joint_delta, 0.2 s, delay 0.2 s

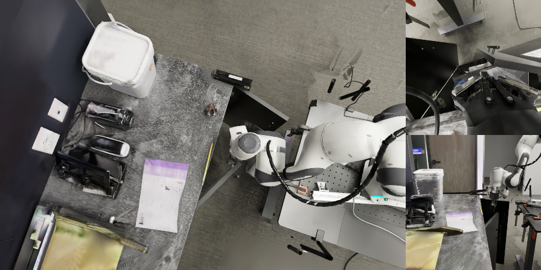R joints 4 35 6 -116 -9 154 29, 599 99 -45, 3 -1 -100, 24 97 0, 0. Camera 676 287 1235, 6 -17 -98, -94 -35 0

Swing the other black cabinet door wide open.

R549511493514509505574501
